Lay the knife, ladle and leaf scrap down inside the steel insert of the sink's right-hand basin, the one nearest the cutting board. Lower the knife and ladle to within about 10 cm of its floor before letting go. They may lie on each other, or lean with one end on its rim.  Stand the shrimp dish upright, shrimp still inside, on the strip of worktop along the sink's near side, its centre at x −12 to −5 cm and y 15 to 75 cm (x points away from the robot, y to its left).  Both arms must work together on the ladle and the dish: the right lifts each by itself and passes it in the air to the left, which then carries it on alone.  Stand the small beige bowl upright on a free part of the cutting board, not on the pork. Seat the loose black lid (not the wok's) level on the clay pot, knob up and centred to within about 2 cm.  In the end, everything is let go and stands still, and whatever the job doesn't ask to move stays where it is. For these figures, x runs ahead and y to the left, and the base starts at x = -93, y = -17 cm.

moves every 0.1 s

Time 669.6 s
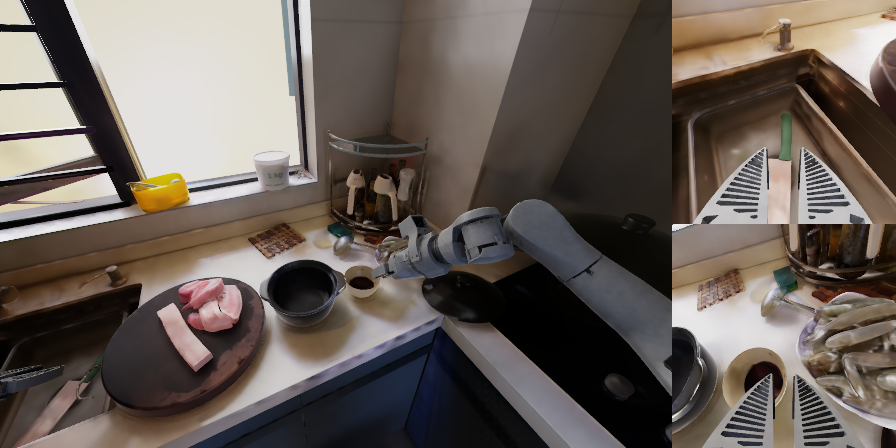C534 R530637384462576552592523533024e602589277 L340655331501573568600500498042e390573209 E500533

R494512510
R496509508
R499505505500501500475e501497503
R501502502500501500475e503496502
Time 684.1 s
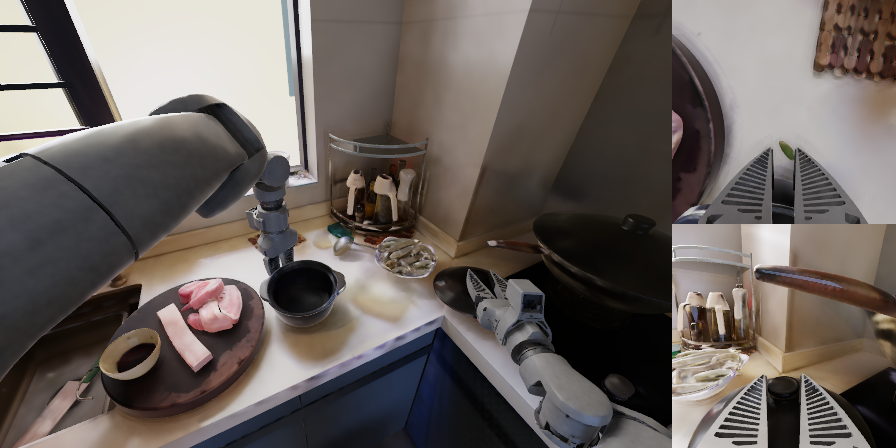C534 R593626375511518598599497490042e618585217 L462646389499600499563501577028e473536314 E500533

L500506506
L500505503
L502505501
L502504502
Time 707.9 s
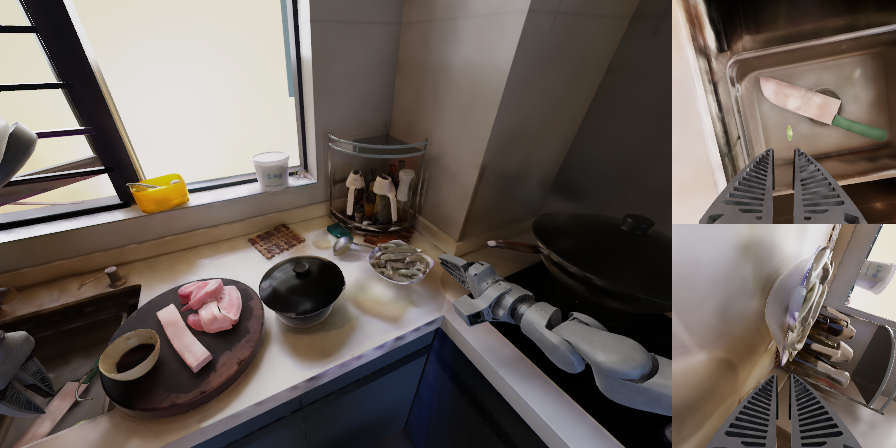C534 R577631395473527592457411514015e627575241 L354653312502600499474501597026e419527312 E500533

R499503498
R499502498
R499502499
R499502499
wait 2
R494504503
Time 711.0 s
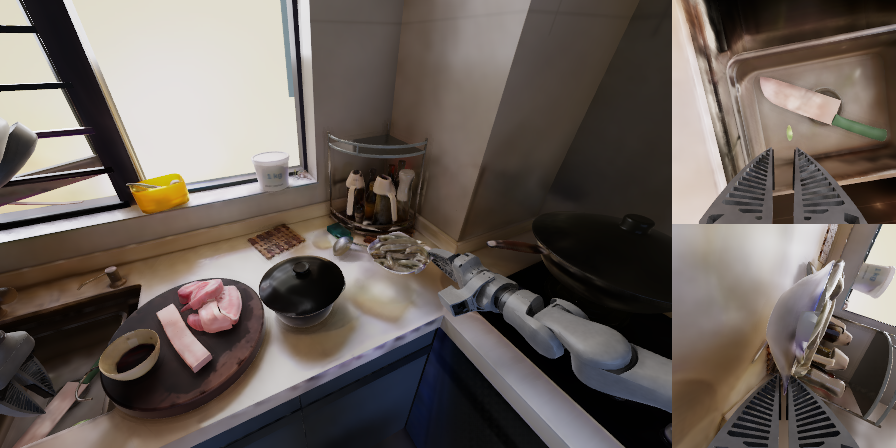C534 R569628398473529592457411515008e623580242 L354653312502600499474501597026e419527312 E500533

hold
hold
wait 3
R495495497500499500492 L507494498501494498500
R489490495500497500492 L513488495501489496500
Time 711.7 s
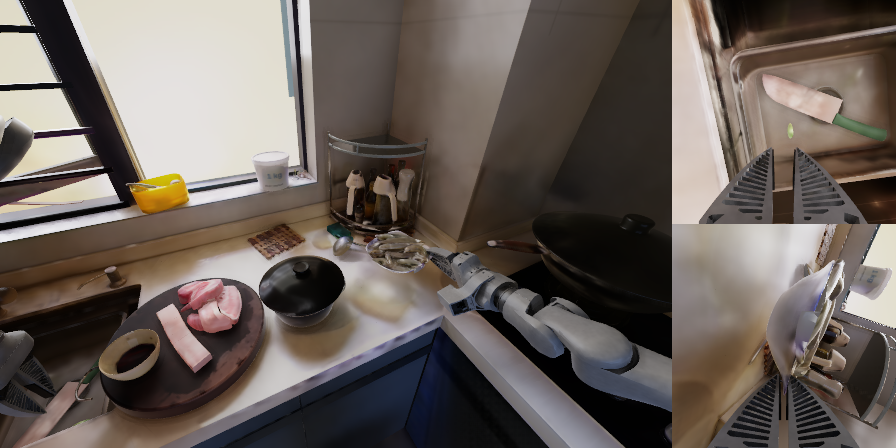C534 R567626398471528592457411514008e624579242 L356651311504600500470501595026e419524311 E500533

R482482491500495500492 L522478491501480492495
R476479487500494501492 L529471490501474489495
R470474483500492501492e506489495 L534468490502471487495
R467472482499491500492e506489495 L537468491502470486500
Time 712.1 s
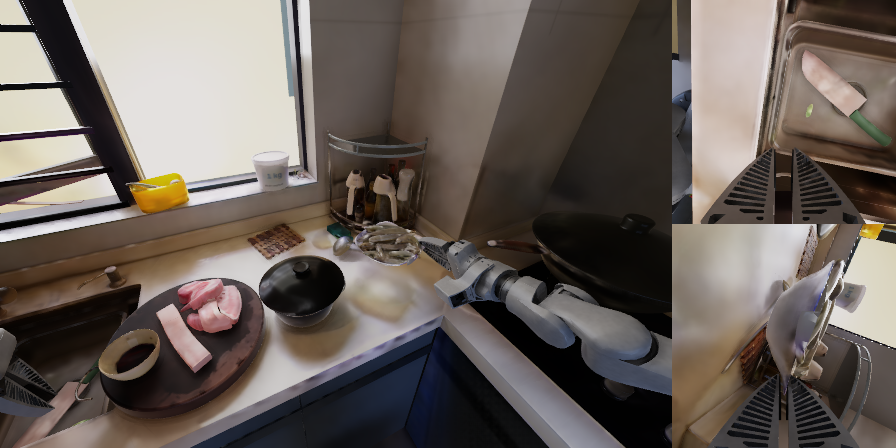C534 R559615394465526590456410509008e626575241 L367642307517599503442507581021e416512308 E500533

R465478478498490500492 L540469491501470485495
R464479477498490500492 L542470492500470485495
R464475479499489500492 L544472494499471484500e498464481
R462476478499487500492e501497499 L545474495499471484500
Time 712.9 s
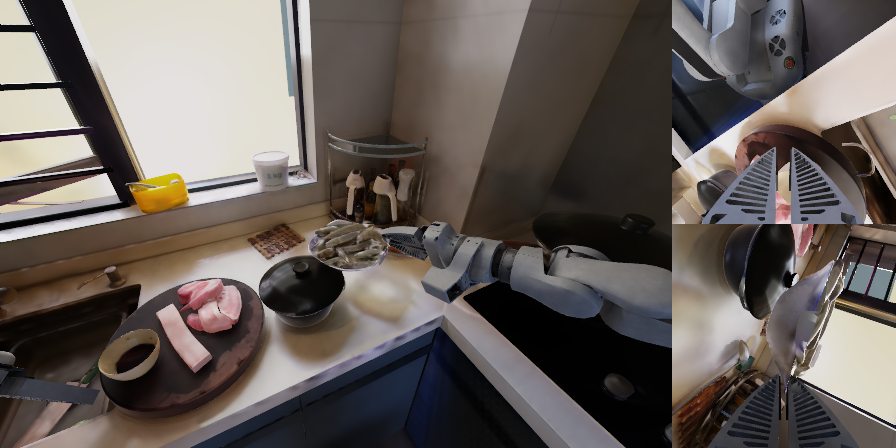C534 R527596376434529569455411494008e629569244 L403621301547584527412545514016e413484291 E500533

R466483481501485501492e488522513 L547474498498471483500
R471485485501487502492 L546474498498472482500
R467489482500485501492 L544474497497472482500
R461487479501482501492 L543473497496472483500e502472463
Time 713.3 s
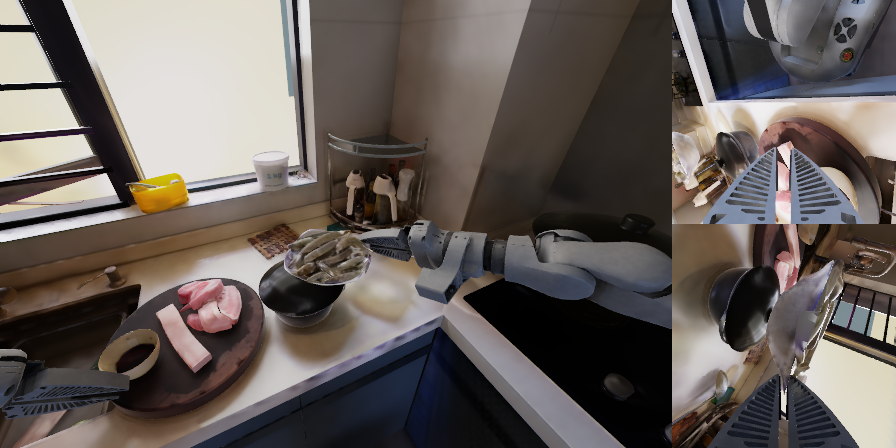C534 R513594367421529553457411485008e624576251 L421611300552573544427565478016e413474280 E500533

R458486480501480501492e479519536 L541474497495474484500e503471459
R457487481501481501492e475520540 L538473500496475484500
R455491481501481502492 L528480500497481488500
R455495481501482502492 L521486499498487492500e502486471
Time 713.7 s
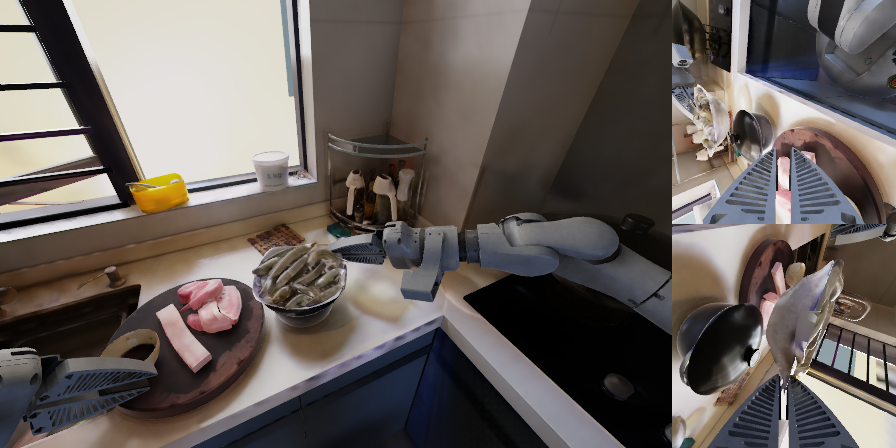C534 R498594359410530533462411476008e617582264 L433603300550567555450574456016e415466270 E500533

R455498482501482502492 L510493499499493496500e496488468
R455501483501483502492 L504495502501497498500
R455505484501484502492 L501498501
R455507483500484502492 Le494496475
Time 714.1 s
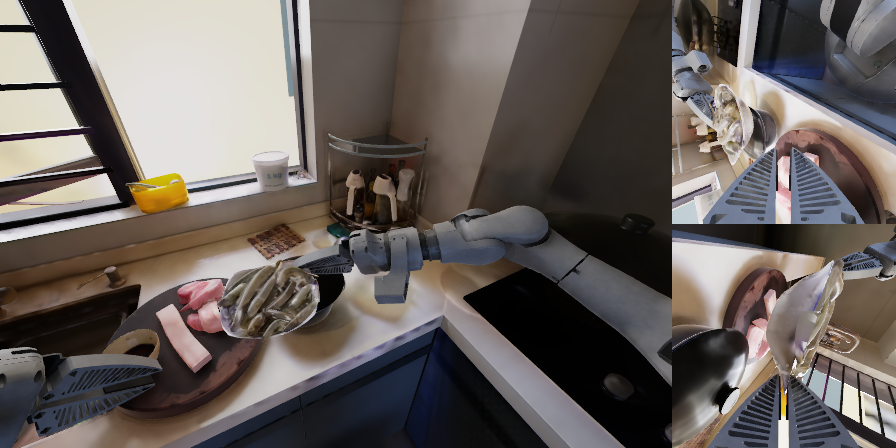C534 R478599351405529508470411465008e601586280 L436602299549565558455576452016e414463261 E500533

R455508482500483502492 Le492495468
R455507483500484502492 L500498502
R460506484499486502492
R465504485499487502492e470486527 Le494498475
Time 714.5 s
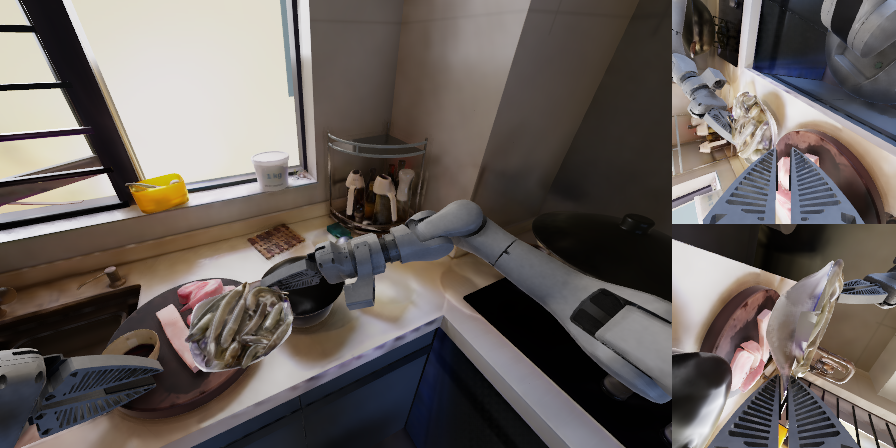C534 R462607344405529488478411460008e586585292 L436601299549565558456576452016e412462255 E500533

R474501489499491502492e481485521 Le493498469
R482496498501495501492 L501498501
R490495502
R496496500
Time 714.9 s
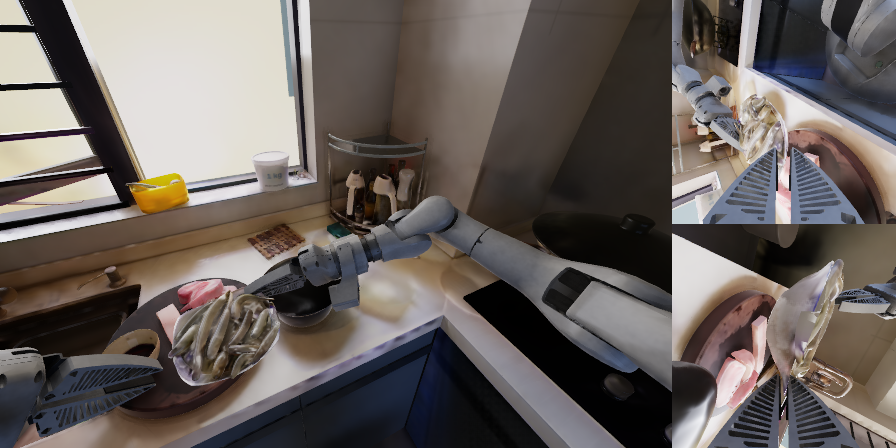C534 R456607343406529482481411458008e581582297 L436601300549565558456576453016e411462249 E500533

R499496499
R499497499
R499497499
R499497499
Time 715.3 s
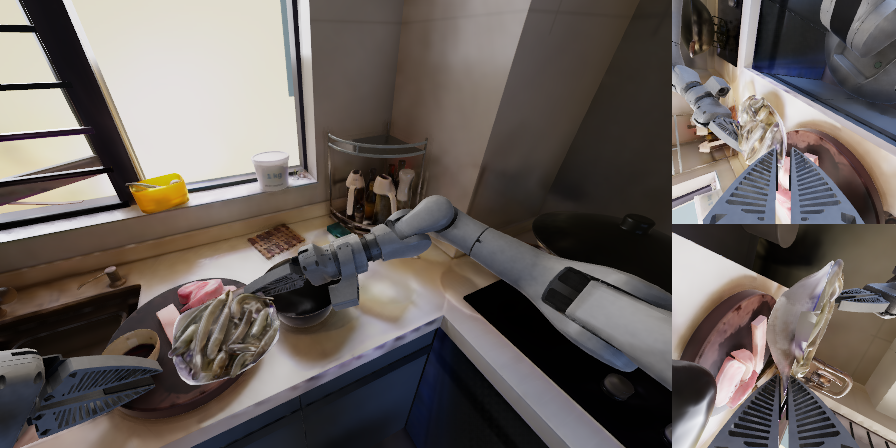C534 R456607343406529482481411458008e580582297 L436601299549565558456576452016e411462248 E500533

R500497499
R499497499
hold
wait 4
L504504504500498500495
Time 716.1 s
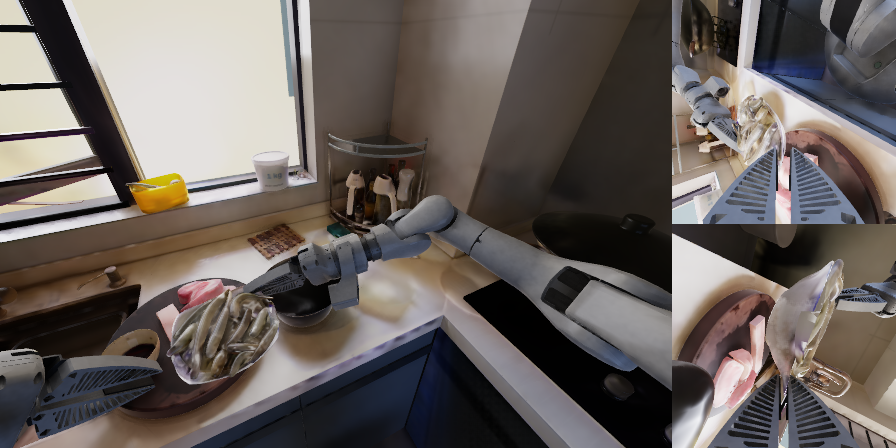C534 R456607342406528481482411458008e580582297 L436602299548565558456576452015e410462248 E500533

L509509509500495500495
L512510512500495499500
L512509512
L509508510e488509499
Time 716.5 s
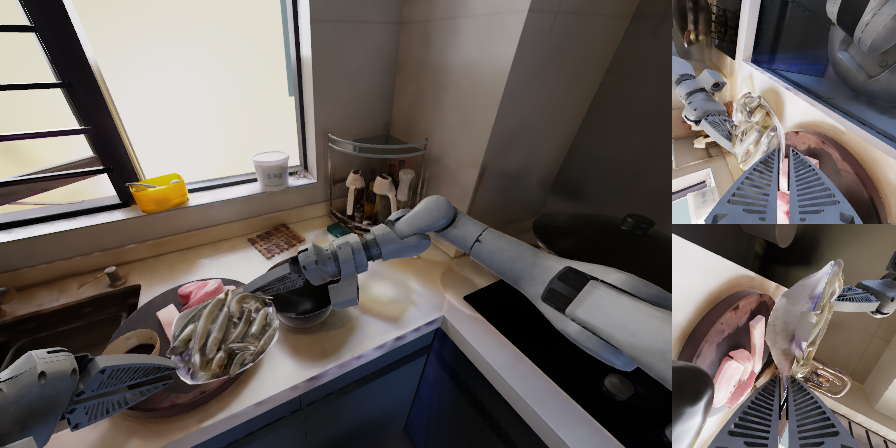C534 R456607342406528481482411458008e580582297 L439606303546566560458575449012e407464248 E500533

L508508509e489508499
L507505509
L505504507
L505504505
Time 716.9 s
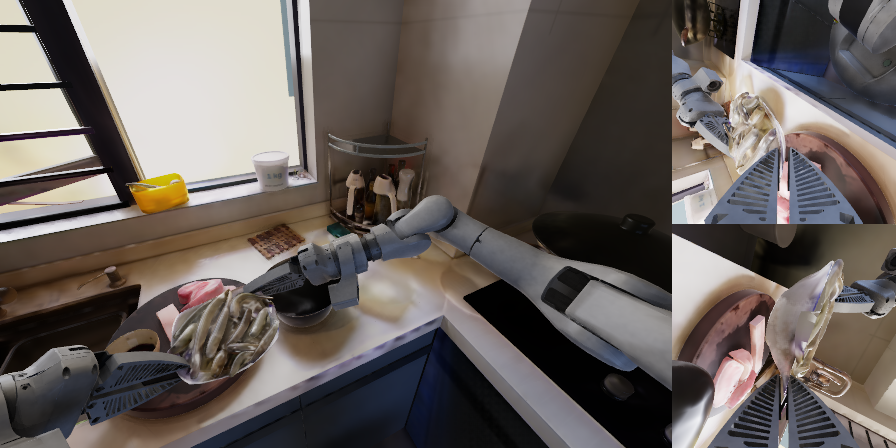C534 R456607343406528481482411459008e580582297 L441609306546565560458576450012e404467248 E500533

L505504505
L504502504501499500488
L502499502501499500488
L501499501500500499494
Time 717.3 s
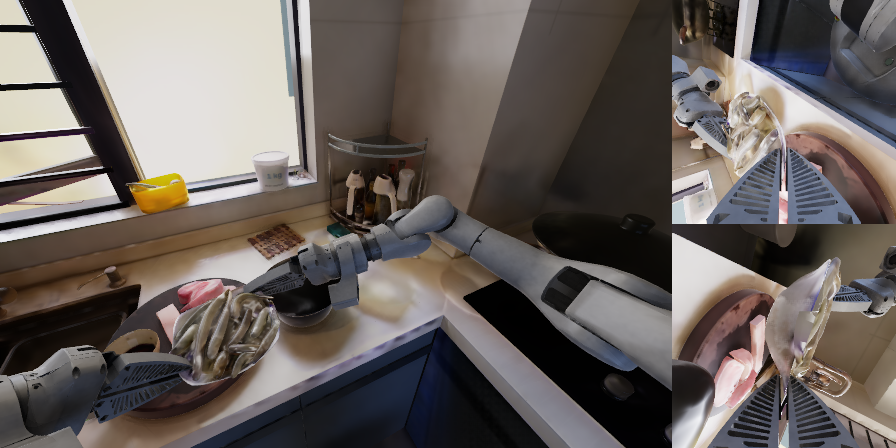C534 R456607343406528481482411459008e580582297 L442610306546565560458576450006e402468249 E500533

L501499501500500499494
L501499501500500500494
L501499501
L501499501
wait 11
R500500499500500500514
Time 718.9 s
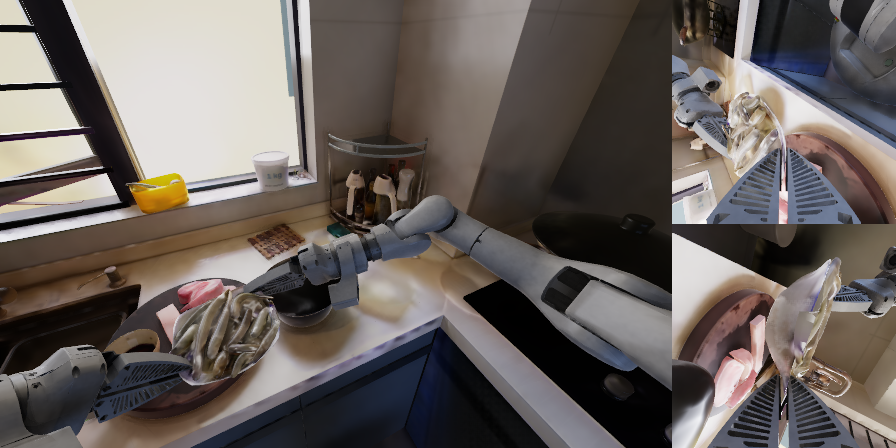C534 R456607343406528481482411459008e580582297 L442610306546565560458576449006e402468249 E500533

R500500499500500500507
R500500499500499500505
L501499501
L500499501
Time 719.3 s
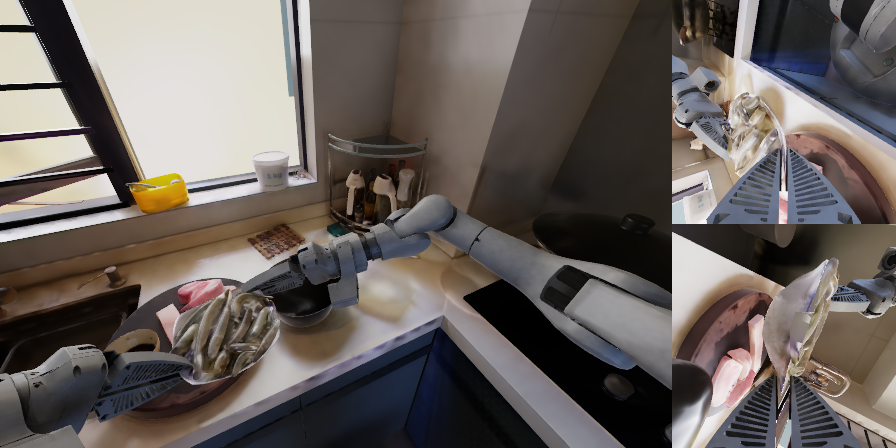C534 R455606343406528481482411458016e580581298 L442610307546565560458576449006e403468249 E500533

R501502499
R501502499
hold
R505498506
R508494512
R514489523
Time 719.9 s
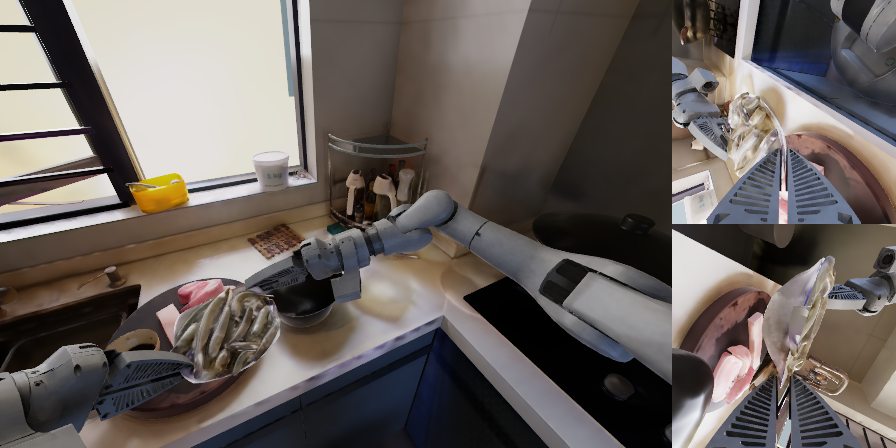C534 R457604345406527480483410459015e580578300 L442609307546565560458576450006e403468249 E500533

R519486531
R532492538508499492508e506459523 L493499497500497500494
R542500540516497486508e511450524 L486498494501495500494
R551498549522496482514 L477496492501492500494
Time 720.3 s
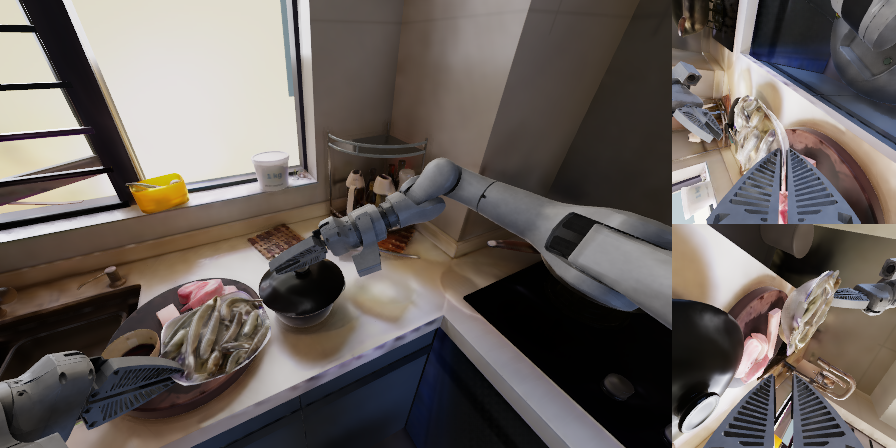C534 R470603357411541480475419447024e582565308 L438610305542566563461575447006e403467248 E500533

R553501547524495480511 L471494490501490500494
R553504545524495480511 L463493487501487500494
R552508544523494480506 L458494485501486500494
R550512544522495480500e510463505 L456495485501485500494
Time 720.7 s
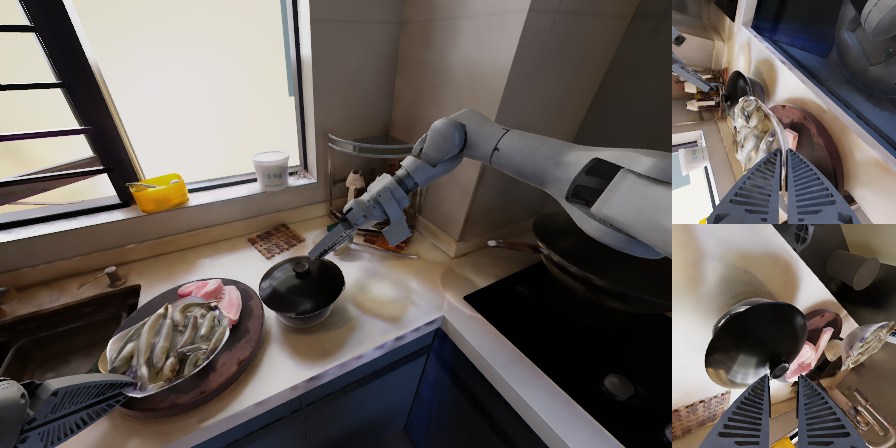C534 R489607370426566488463445426036e585550312 L424608299531566569471575441006e403466244 E500533

R549513545522495481500e512468502 L456496484501485500494
R550512548523495481500 L457498483501485500494
R549514546521495480500 L457499483501485501494e497502476
R549517545519494480500 L458501482501485500494e496503472
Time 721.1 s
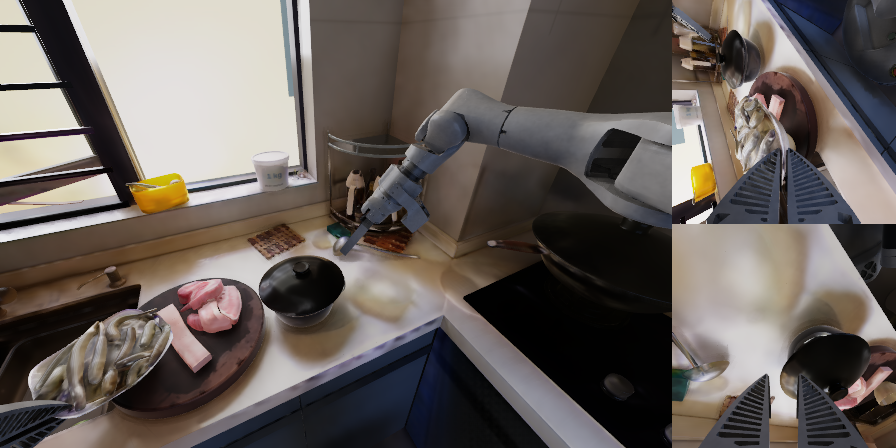C534 R511616388451587506459483410036e588541313 L404608291513566574486575436006e401467238 E500533

R548516545518493481500 L458502483501485500494
R546515544517493481500 L459504482501485500494
R546516546516493481500 L460506481501485500494
R542514543513493483500e491491503 L460508480501486500494e494509471
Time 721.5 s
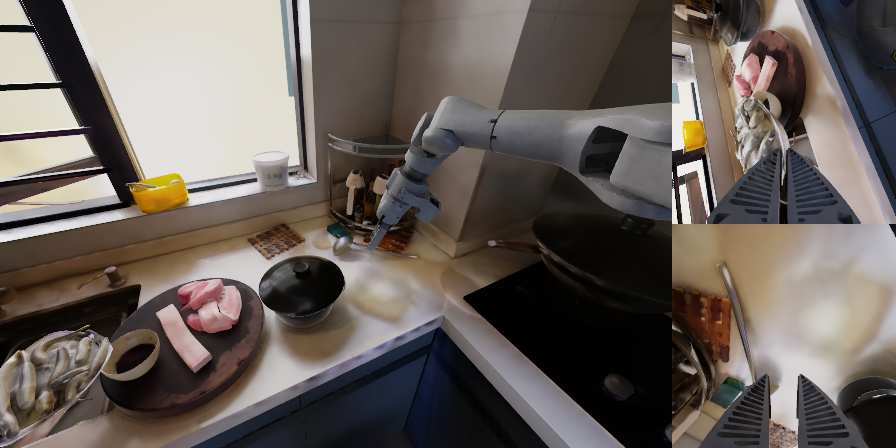C534 R529625404473594521469512406036e587538313 L386611282496566575501575434006e399470230 E500533

R538511539511494484500e490492503 L461509480501486500494e495510467
R526501533510495489500 L460508482502485500494
R518501524507497492500 L461509481501485501494
R513501514504499495500 L460509479501485501494
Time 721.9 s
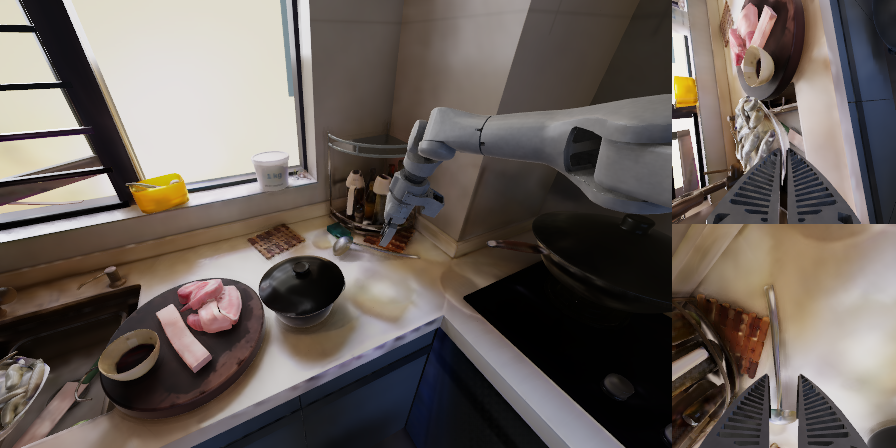C534 R537627414484594529477525406036e584537314 L370615273479566573515575436006e396474221 E500533

R507500507503500498500 L459509478501485501494e497511479
R507500505 L459510479501485500494e497511479
R507499504 L459509480501485500494
R506499504e498494501 L460509479500485501494
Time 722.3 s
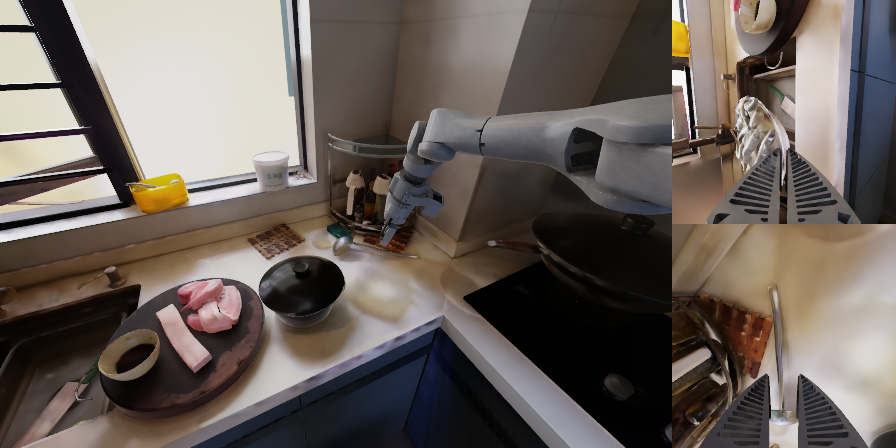C534 R538628414485594530477526406036e584537314 L353620264463565566529576441006e394479214 E500533

R506499504e498493501 L461510479500485501494
R502494506 L460511478500486501494
R502498502 L459511478501486500494
R502499502 L462510476501486501494e489513506
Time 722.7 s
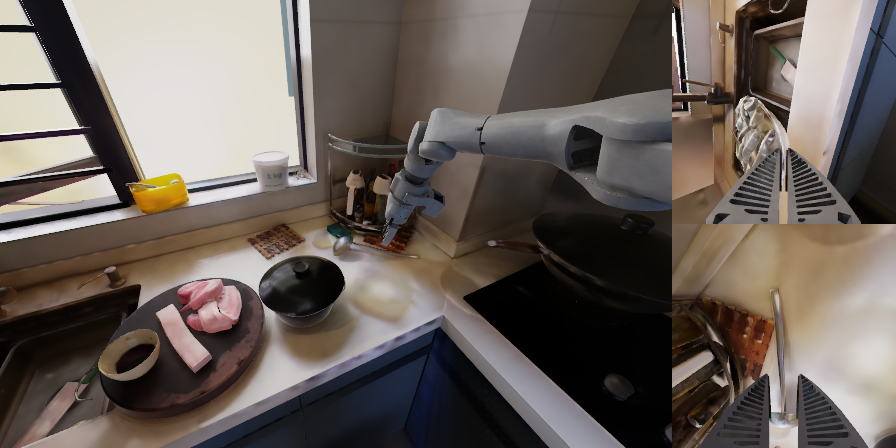C534 R539627415486594531477527407036e584536314 L336624254449565557541576450006e392484211 E500533

R502499501 L465509476500486501494e488512511
L476517479499490500494
L482521485500493500494
L491523492500496500494
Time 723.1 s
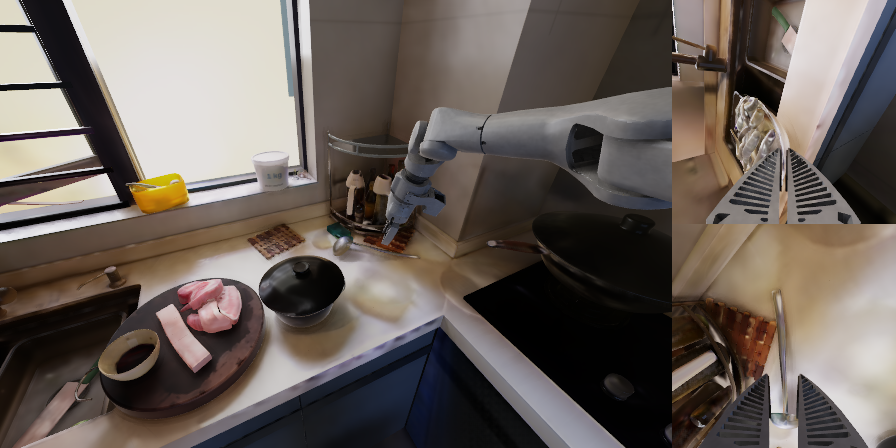C534 R539627415486594531477528407036e584535314 L327631246442566548548575455006e387490214 E500533

L496522500e485524512
Re497494501 L498516502e487519515
Re497494501 L500512500
R498496503 L500509499
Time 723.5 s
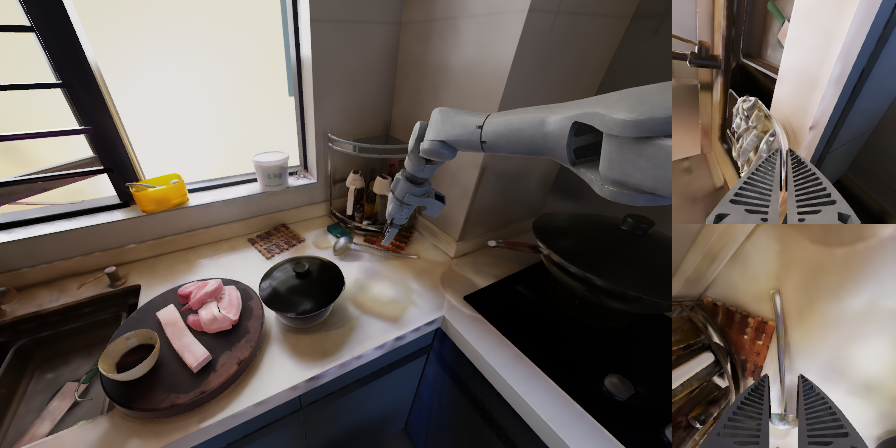C534 R539627415486594531477527407036e584534314 L326637246442565548548576456006e384496217 E500533

L500508499
R502501500 L500504499500500500514
R501502499 L500503498500500500509e498503505
L501502498500500500507e498503505
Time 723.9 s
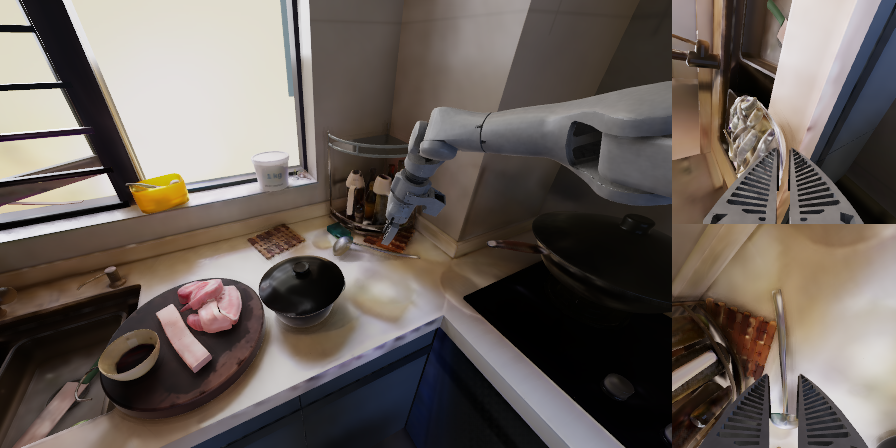C534 R539627415486594531477528407036e584534314 L326638246441565549548576456014e383498217 E500533

L501501498
hold
hold
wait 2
L504496496
